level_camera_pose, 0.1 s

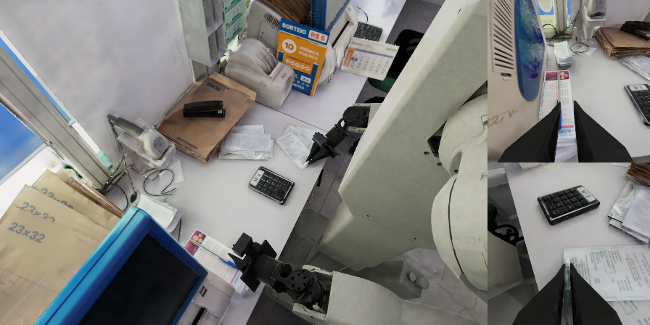R 234 824 502, -64 64 -42, -54 1 84, 8. L -28 694 153, -69 54 47, 57 1 82, 21. Camera 843, -1 86 52, 100 1 0
R559706375436564458446501584008 L493673288431554547557501582021

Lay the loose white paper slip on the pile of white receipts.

R559706375436564458446501584000 L493673288431554547557501582023
